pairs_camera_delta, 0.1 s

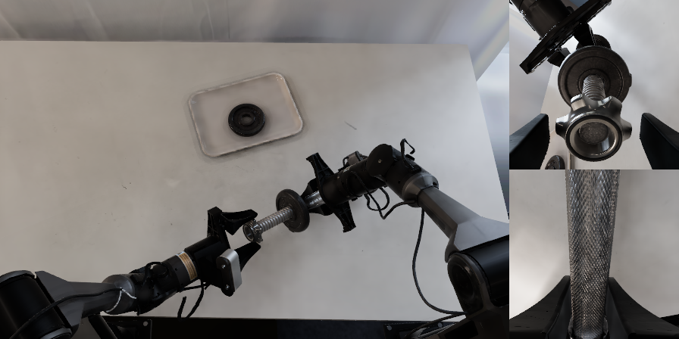R 115 69 876, -52 35 78, 44 89 -10, 25. L -7 121 803, 79 -35 50, 9 88 47, 69. Camera 930, -1 -41 -91

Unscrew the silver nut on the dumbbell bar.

R: position x=+0 y=+0 z=+0 rotation rx=+0.0 ry=+0.1 rz=-0.1 grip=-25 | L: position x=+1 y=+1 z=+0 rotation rx=+34.2 ry=-15.6 rz=+21.2 grip=+1
